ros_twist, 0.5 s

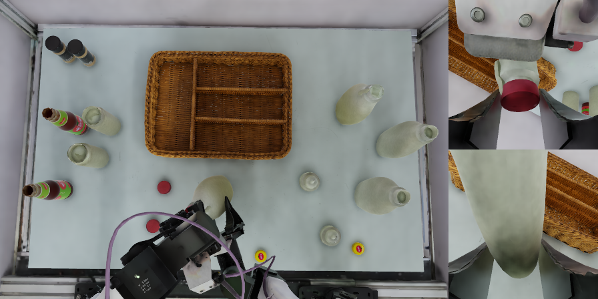R 260 19 112, 94 33 -4, 32 -89 32, 44. L 248 69 238, 19 -25 -95, -47 83 -31, 39. Camera 302 1 1008, 11 0 -99, 1 -100 0

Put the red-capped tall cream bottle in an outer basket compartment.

right_twist: {linear: {x: 0.000, y: 0.000, z: 0.001}, angular: {x: 0.00, y: 0.00, z: 0.00}}
right_gripper: {position: 0.030}
left_twist: {linear: {x: 0.001, y: 0.000, z: 0.000}, angular: {x: 0.00, y: 0.00, z: 0.00}}
left_gripper: {position: 0.036}
